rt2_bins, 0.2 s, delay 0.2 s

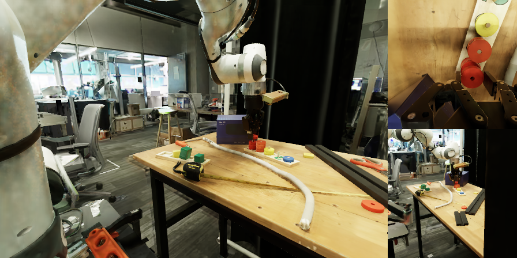R 737 153 73, 10 2 -100, -99 -7 -10, 36. Camera 53 -282 267, 63 75 -21, 76 -64 -2

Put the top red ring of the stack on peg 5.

0 130 128 123 128 128 128 189
